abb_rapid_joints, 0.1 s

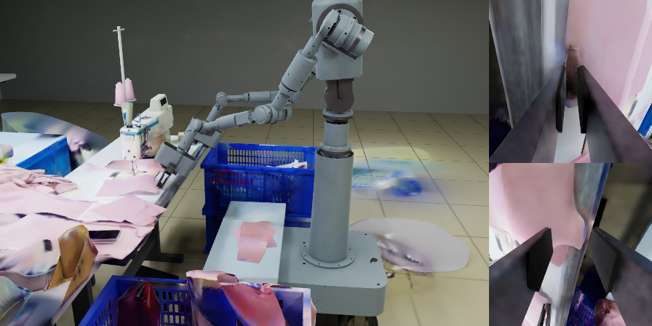R joints 130 -102 -94 -52 -9 57 92, 633 -120 366, 50 8 -86, -85 -13 -50, 41. L joints -124 -106 127 -39 22 51 -148, 699 158 332, 52 6 -85, 85 9 52, 10. Base. Head 0 47. Camera 123 1910 1088, 11 -93 -34, -99 -12 0
T_ROB_R: MoveAbsJ [130.2,-102.4,-93.7,-52.0,-8.7,57.4,91.7], vmax, fine, tool0;
T_ROB_R: g_MoveTo 40.7;
T_ROB_L: MoveAbsJ [-124.5,-106.1,127.1,-38.7,22.3,50.6,-148.0], vmax, fine, tool0;
T_ROB_L: g_MoveTo 10.5;
Set_base [0.0,0.0,0.0];
Set_head [0.0,46.8];

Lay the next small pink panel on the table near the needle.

T_ROB_R: g_MoveTo 39.8;
T_ROB_L: MoveAbsJ [-125.1,-106.0,129.8,-37.5,20.8,49.6,-149.7], vmax, fine, tool0;
T_ROB_L: g_MoveTo 0.0;
